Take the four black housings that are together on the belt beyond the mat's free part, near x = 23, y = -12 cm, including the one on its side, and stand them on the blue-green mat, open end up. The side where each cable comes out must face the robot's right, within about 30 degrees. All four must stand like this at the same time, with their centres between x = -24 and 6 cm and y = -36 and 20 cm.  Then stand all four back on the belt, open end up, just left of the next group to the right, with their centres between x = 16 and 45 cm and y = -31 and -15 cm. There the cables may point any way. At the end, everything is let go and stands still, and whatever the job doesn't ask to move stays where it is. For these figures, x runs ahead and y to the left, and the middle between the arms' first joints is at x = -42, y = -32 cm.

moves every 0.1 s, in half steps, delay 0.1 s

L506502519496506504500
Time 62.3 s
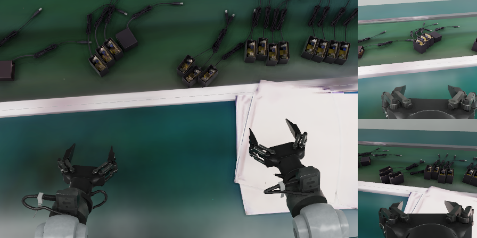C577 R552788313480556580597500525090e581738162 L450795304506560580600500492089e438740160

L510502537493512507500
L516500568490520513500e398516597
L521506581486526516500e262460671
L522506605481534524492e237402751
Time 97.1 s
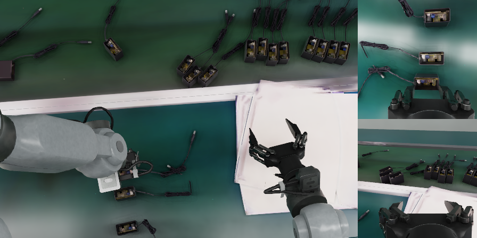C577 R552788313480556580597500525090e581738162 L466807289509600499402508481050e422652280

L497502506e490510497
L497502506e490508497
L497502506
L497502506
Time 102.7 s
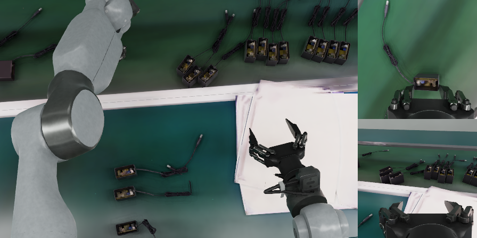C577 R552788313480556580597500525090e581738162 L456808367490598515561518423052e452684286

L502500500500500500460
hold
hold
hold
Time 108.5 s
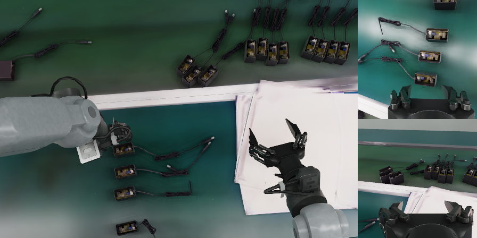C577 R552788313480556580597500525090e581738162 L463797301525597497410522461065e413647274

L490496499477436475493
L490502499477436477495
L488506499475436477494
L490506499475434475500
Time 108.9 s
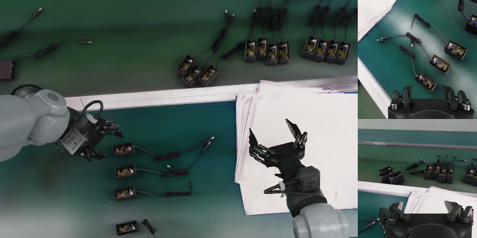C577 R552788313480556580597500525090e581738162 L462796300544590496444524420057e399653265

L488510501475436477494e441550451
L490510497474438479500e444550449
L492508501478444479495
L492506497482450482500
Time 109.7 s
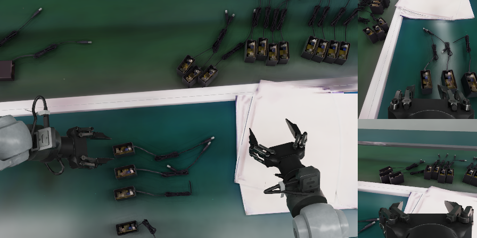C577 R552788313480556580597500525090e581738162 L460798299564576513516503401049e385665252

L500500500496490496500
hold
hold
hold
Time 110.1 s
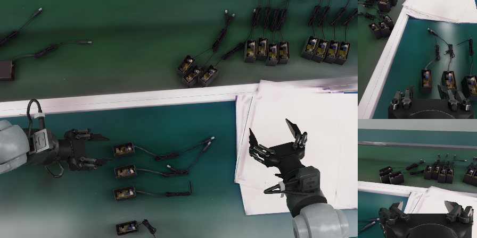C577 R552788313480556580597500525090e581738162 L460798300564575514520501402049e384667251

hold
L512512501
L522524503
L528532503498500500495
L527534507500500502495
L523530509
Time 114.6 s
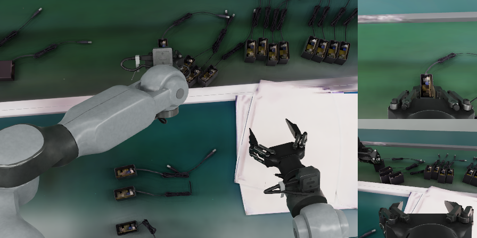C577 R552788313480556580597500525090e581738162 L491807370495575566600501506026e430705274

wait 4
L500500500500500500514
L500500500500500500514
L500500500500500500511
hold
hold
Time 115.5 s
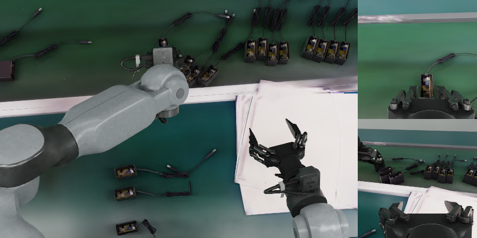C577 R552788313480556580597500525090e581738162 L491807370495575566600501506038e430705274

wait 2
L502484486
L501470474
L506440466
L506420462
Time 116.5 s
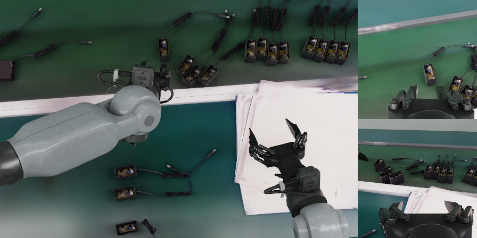C577 R552788313480556580597500525090e581738162 L484793347517574565596502473038e402694262

L455512354496570500505
L446512361498568502505
L448514363498568500505e428458409
L443514366498566500500e442466413
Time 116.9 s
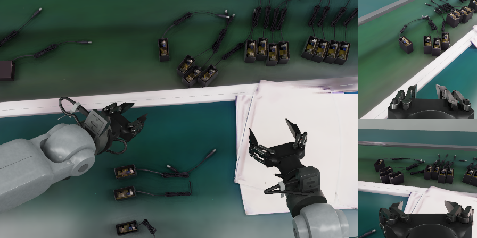C577 R552788313480556580597500525090e581738162 L475795317548575546568502427043e383684244

L450512379498556500500
L454510394498550502500
L464506415500544500500
L466506432500536500500
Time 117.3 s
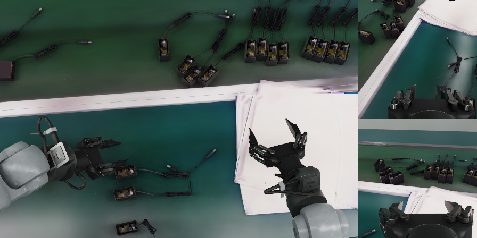C577 R552788313480556580597500525090e581738162 L466797294562575524534501406044e375679232

L472508448500526502500
L480506461500518502500e492500479
L490502481500508500500e496504485
L496500496
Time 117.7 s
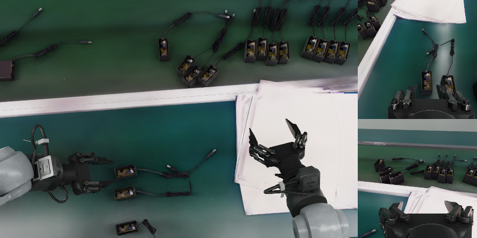C577 R552788313480556580597500525090e581738162 L462798285564575514520501402044e374678229

hold
hold
L510512503
L520524504
L526532503
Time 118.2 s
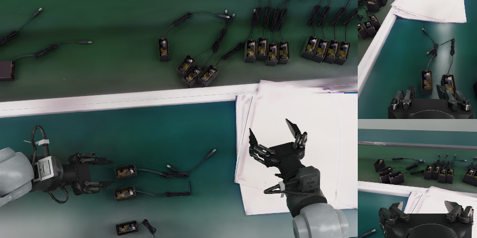C577 R552788313480556580597500525090e581738162 L464801286564575515520502402044e375679231

L526536505
L522530505
L518522504
L508512503498500500460
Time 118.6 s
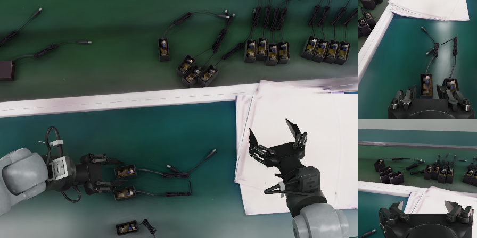C577 R552788313480556580597500525090e581738162 L469806287564575514520502402044e378683236

L502504500498500500460
L500500502500500500468
L500500500500500500475
L500500500500500500475
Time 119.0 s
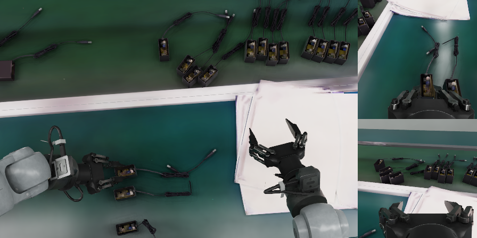C577 R552788313480556580597500525090e581738162 L469807287564575514520501402026e378683236

L500500500500500500475
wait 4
L500480500
L500462500
L504430502
L506410503
L515404544502480498490
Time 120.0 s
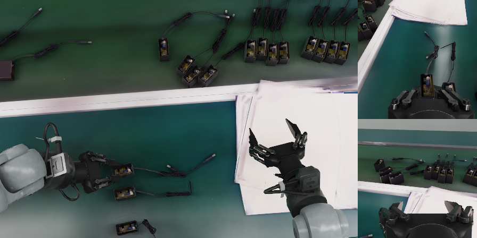C577 R552788313480556580597500525090e581738162 L468795287564576514520500402026e376679232

L521410577502462498490e489492475
L526444602502450498490e504518502
L526482618502442498490
L527500616500442498490
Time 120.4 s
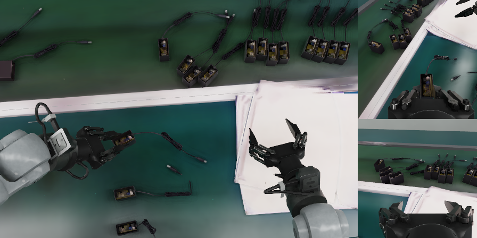C577 R552788313480556580597500525090e581738162 L472784309554575537555501417026e376680233

L522500621500440500490
L520500623502440500490
L524498624502440500490
L520502623500438500490
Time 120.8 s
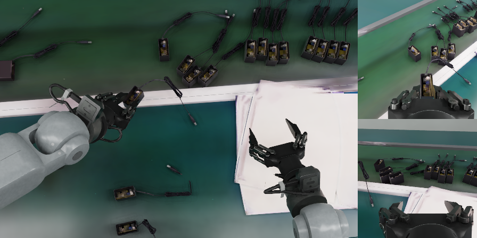C577 R552788313480556580597500525090e581738162 L475784335532575558587502450026e387690246

L521500625500440498490
L517506625500440500490e602570571
L513510626502438500490e619570566
L511548590500454498490
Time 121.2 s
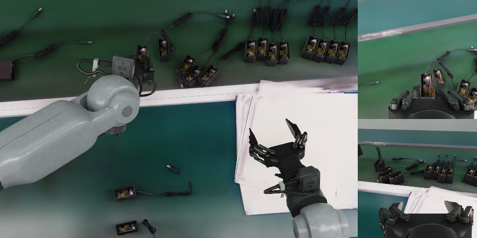C577 R552788313480556580597500525090e581738162 L480785361504575566600501493026e405703260

L501582559500470500490
L485594522498484502490
L491582505
L488560501
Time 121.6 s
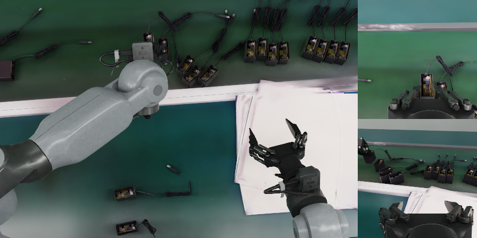C577 R552788313480556580597500525090e581738162 L481800369496575566600500506026e419711265

L496542498e517526490
L496524500e511520491
L500516498
L500506502
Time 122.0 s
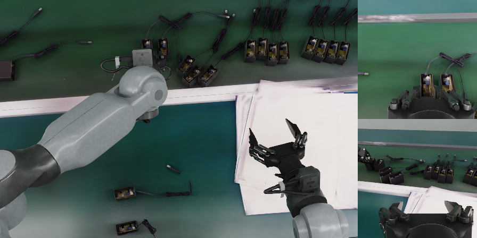C577 R552788313480556580597500525090e581738162 L480807369495575566600501506026e422715264

hold
hold
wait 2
L500500498500500500514
L500500498500500500514
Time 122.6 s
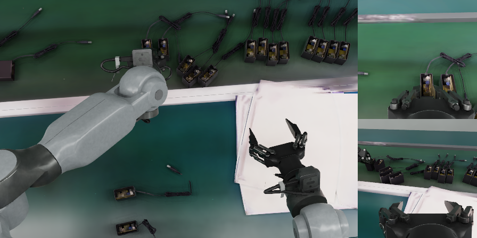C577 R552788313480556580597500525090e581738162 L480807369495575566600501506027e422715264

L500500500500500500511
hold
hold
hold
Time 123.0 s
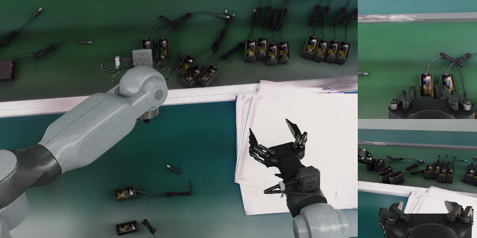C577 R552788313480556580597500525090e581738162 L480807369495575566600501506038e421715263

hold
L501486488
L503472476
L506446468
L508426465
L502438434502524498500
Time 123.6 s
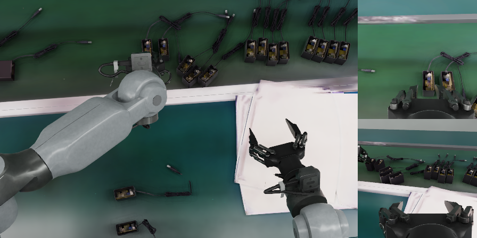C577 R552788313480556580597500525090e581738162 L479798363494575565600502507038e413712259

L494462399500546498500
L473496368498556502500e380464411
L482502363500562500500e392458405
L479514355498562500500
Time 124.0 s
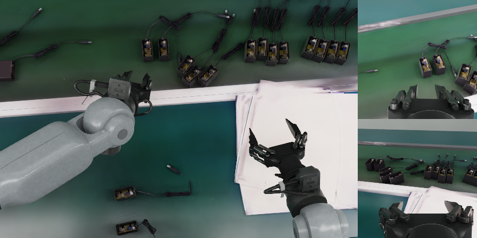C577 R552788313480556580597500525090e581738162 L475794340520574564595502469038e393704246

L477512356498562500500
L472510360498560500506
L470510362498560500506
L470510365498558502505
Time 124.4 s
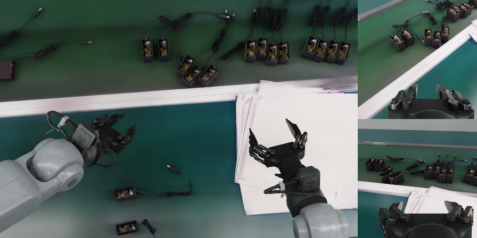C577 R552788313480556580597500525090e581738162 L471796310547574548570501429043e378692229

L467510369498556502500
L473508384498550500500e477472443
L474510396498544500500e484482450
L482506415500536500500
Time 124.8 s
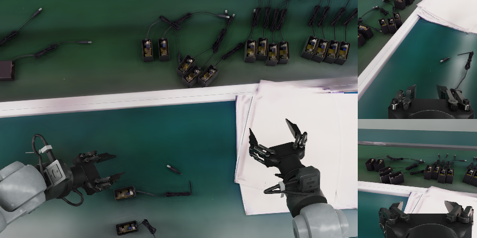C577 R552788313480556580597500525090e581738162 L465797285561575526537501407044e372684218

L480506431500530502500
L488504444498524500500
L491504461498516500500
L492504481500508500500
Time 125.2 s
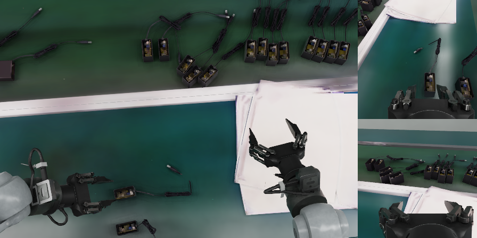C577 R552788313480556580597500525090e581738162 L463798273565575514520501402044e371682214

L495502493
L496502498
L496502498
hold
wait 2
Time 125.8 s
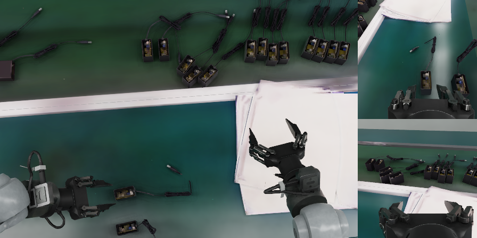C577 R552788313480556580597500525090e581738162 L462798272565575514519501402045e371682214

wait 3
L510512503
L520524504
L528534503
L528538503
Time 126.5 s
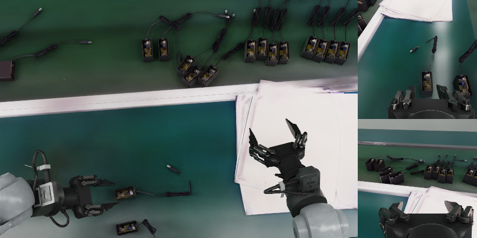C577 R552788313480556580597500525090e581738162 L465802273565575514519502402045e372684217

L524530503
L518524500
L508514501498498500460
L502506498498498500460
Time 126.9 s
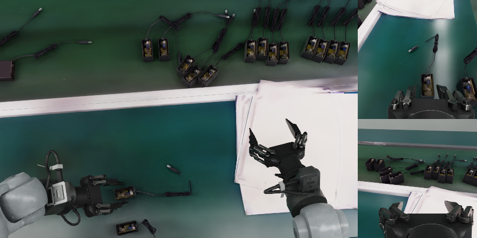C577 R552788313480556580597500525090e581738162 L469807274565575514519501402032e374688221

L500502500500498502468
L502500498500500502475
L502500500500500500475
L500500500500500500475
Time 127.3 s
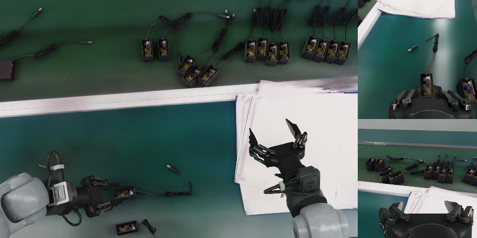C577 R552788313480556580597500525090e581738162 L469807274564575514520501402026e374688221

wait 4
L502482500
L502462500
L504426504
L505402507
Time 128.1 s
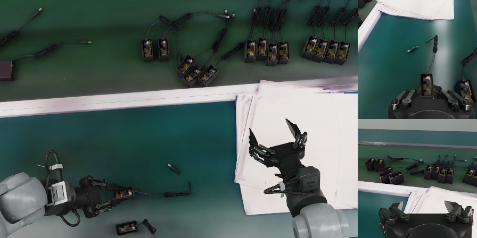C577 R552788313480556580597500525090e581738162 L468800273563576513520500402026e372685219

L510402552502480496490
L513412592502462496490
L510448622504450498490
L507480642504442500490
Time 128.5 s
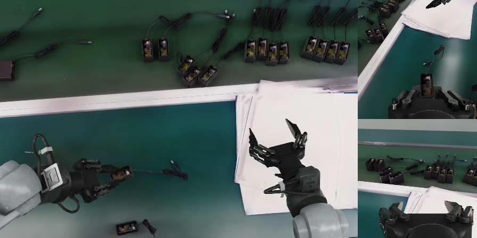C577 R552788313480556580597500525090e581738162 L469784291558575530545501411026e372683217

L507498642502440500490e526560549
L505498646502440500490e534570554
L505498644500440498490
L504496650502438498490
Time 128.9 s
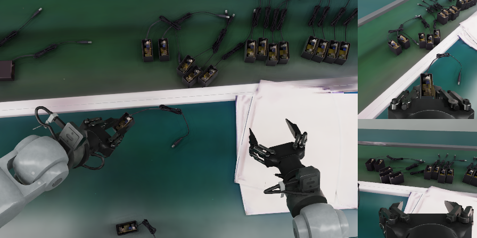C577 R552788313480556580597500525090e581738162 L470785321539576553580501440026e379694229

L500498649502438500490
L503500647502438500490
L501502647502438498490
L501506645500438498490
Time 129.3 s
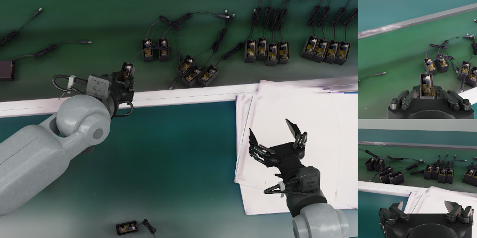C577 R552788313480556580597500525090e581738162 L470785351511575565598501482026e395708245

L493544608500454500490e596534572
L493574574502470500490e577526547
L480592530498484502490
L491582507
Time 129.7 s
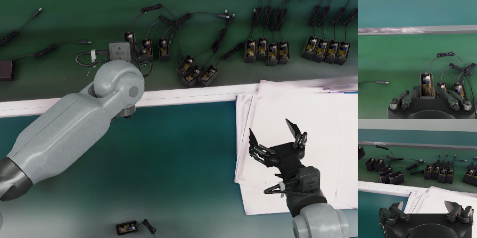C577 R552788313480556580597500525090e581738162 L471796368496575566600500505026e412716256

L488562501
L496544500
L498524502
L498514502
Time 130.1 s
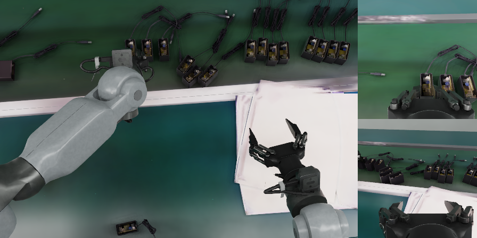C577 R552788313480556580597500525090e581738162 L469806368495576565600501506026e415718257

L500506502
hold
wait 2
L500502500502500500514
L500502500500500500514
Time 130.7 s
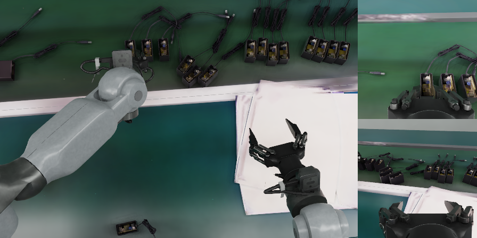C577 R552788313480556580597500525090e581738162 L469807368495575566600501506027e416719257

L500502498500500500511
hold
hold
hold
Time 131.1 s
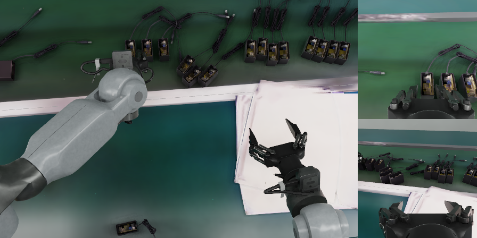C577 R552788313480556580597500525090e581738162 L469807368495575566600501506038e415719256

hold
L501484488
L501472476
L506444468
L508422465
L506436430500522498500
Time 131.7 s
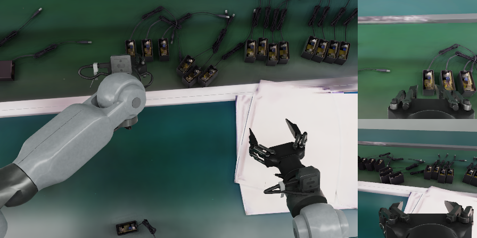C577 R552788313480556580597500525090e581738162 L469798361494576565600502507038e407716251

L504462396502542498500
L492494366500548502500
L503506353498552500500
L499508353498552500500
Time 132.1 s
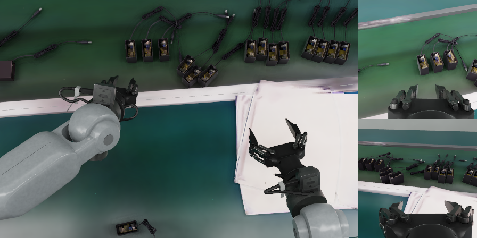C577 R552788313480556580597500525090e581738162 L468794337517575564596502473038e390707238

L495508354498552500500
L497508357498552500505
L493508356498552500505
L493508356498552500500e461446423
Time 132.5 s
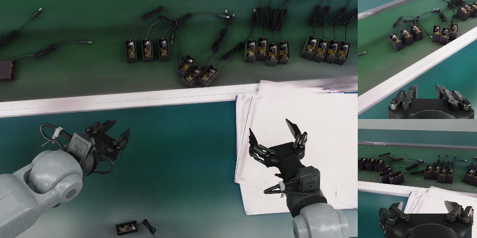C577 R552788313480556580597500525090e581738162 L467795307540575553578502438042e377694222

L489508358498550500500e471452426
L490508362498548500500
L490508366498548500500
L491508376498544500500
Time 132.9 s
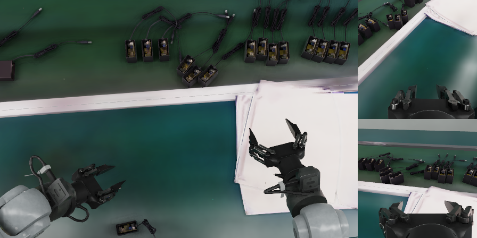C577 R552788313480556580597500525090e581738162 L465797278557575534549502413043e371684209

L489508390500538500500
L493506409500532500500
L495506423498526500500
L497502443498520500500
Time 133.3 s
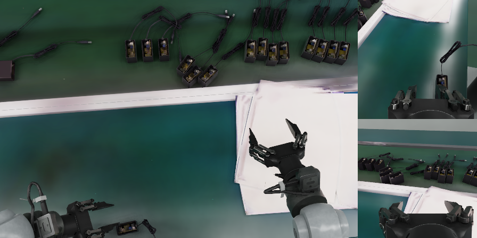C577 R552788313480556580597500525090e581738162 L464798258563575518526502403043e369678204

L495502455498516500500
L499500478500508500500
L499502494
hold
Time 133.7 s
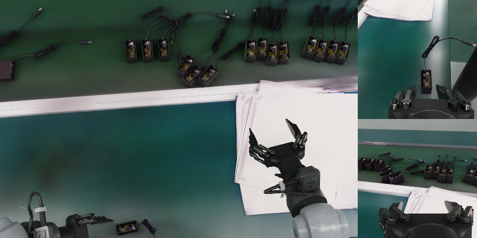C577 R552788313480556580597500525090e581738162 L463798252565575514519501402043e369678203

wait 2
L510512501
L520524502
L526532503
L526536505
